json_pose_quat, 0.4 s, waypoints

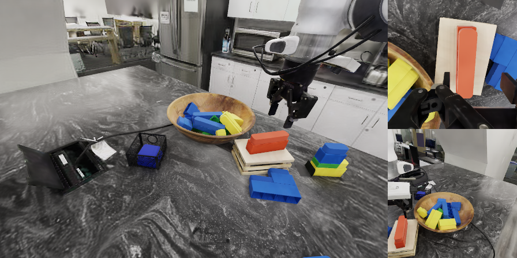R 443 10 179, 0 1 -100, -74 67 1, 66. Camera 427 496 428, 43 -69 -58, -83 -56 4
{"arm": {"position": [0.443, 0.010, 0.179], "rotation": [0.000, 0.405, -0.915, -0.003], "gripper": 0.066}}

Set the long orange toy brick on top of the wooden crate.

{"arm": {"position": [0.449, 0.009, 0.177], "rotation": [0.004, 0.400, -0.917, -0.001]}}
